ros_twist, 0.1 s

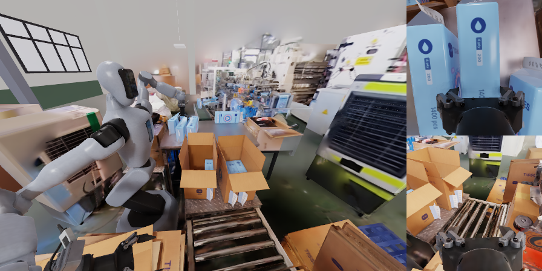R 305 -568 180, 70 39 -60, 50 -87 1, 90. L 259 585 151, 2 1 -100, -99 16 -2, 89. Camera 440 -743 682, 3 88 -47, 100 -3 0

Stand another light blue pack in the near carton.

right_twist: {linear: {x: 0.000, y: 0.000, z: 0.000}, angular: {x: 0.00, y: 0.00, z: 0.00}}
right_gripper: {position: 0.090}
left_twist: {linear: {x: 0.009, y: 0.001, z: 0.013}, angular: {x: 0.00, y: 0.00, z: 0.00}}
left_gripper: {position: 0.086}
